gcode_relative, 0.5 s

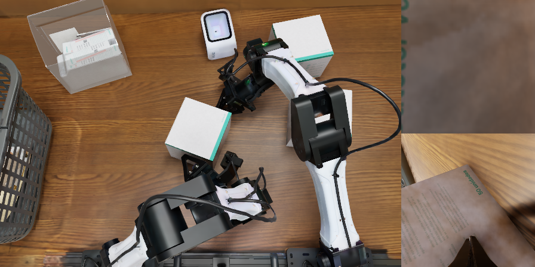R 386 11 57, -35 75 -56, 1 -60 -80, 0. L 243 79 64, 76 56 -33, -14 -35 -93, 62. Camera 30 24 915, 33 3 -94, -1 -100 -4

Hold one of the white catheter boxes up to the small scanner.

T1 G91 G1 X19.2 Y-5.3 Z16.2 A1.2 B-4.0 C-1.5 S0.0
T2 G91 G1 X-14.6 Y10.7 Z-16.0 A-1.2 B5.1 C2.2 S61.9
